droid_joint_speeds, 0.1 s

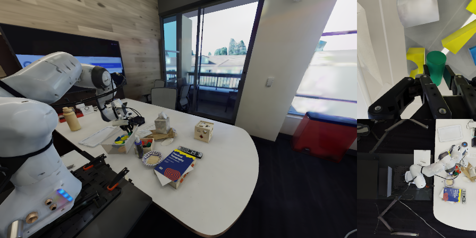R joints 24 62 8 -88 -34 153 28, 590 353 53, 16 -7 -98, -47 87 -14, 28. Camera -6 -540 655, 78 45 -44, 49 -87 -1

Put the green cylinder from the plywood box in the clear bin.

[-0.01, -0.01, 0.01, -0.01, 0.01, 0.01, 0.00, 0.80]
